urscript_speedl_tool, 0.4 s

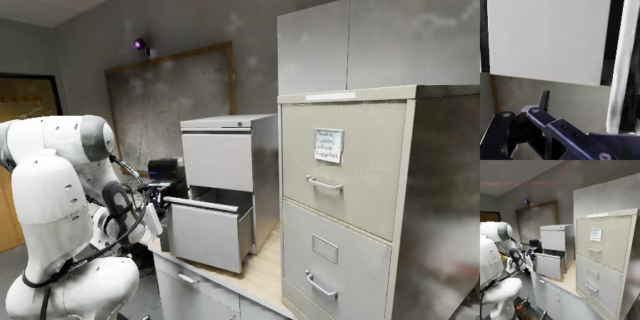R -349 391 1018, 48 -21 85, 10 98 19, 87. Camera 756, -1 23 97, 100 5 0

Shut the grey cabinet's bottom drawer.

speedl(in_tool([0.001, -0.002, 0.000, 0.00, 0.00, 0.00]), a=5)
rq_move(0)
